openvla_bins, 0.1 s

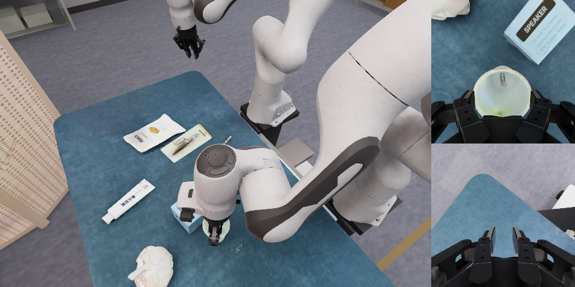R -98 -379 1032, 9 43 90, 93 29 -23, 26. L 3 230 684, 0 61 79, 11 -78 61, 67. Camera 795, 0 -61 -79

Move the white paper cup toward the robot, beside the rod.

128 128 128 128 128 128 77 132 121 131 128 128 127 199
